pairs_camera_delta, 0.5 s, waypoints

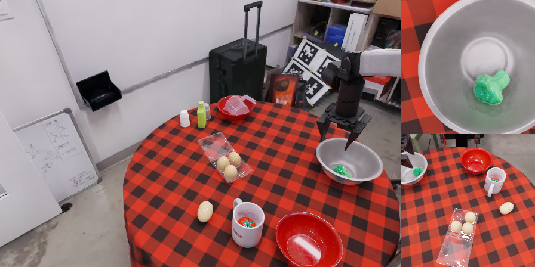R 405 29 802, 17 74 64, 71 36 -61, 67. Camera 699, -5 -78 -63

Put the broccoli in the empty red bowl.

position x=+27 y=+19 z=+9 rotation rx=-5.5 ry=+6.6 rz=+1.7 grip=-1
